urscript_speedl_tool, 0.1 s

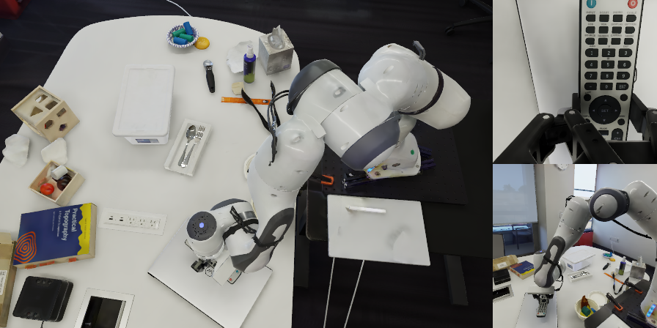R -102 1105 229, 0 100 0, -64 0 -77, 49. Camera 1176, 0 89 45, 100 -1 0

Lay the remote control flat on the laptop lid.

speedl(in_tool([0.003, -0.013, 0.055, 0.00, 0.00, 0.00]), a=5)
rq_move(169)
